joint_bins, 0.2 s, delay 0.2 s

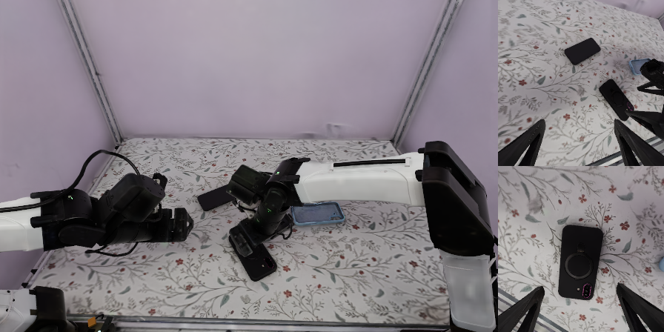R joints 63 118 92 -49 3 25, 213 -2 72, 17 20 -96, 61 -79 -5, 94. L joints -56 61 40 -31 -20 -48, 203 194 142, 61 -29 -74, -14 -96 26, 94. Camera -178 3 643, 76 2 -64, 2 -100 -1

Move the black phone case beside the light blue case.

130 132 132 126 129 137 255 127 128 128 127 127 128 254
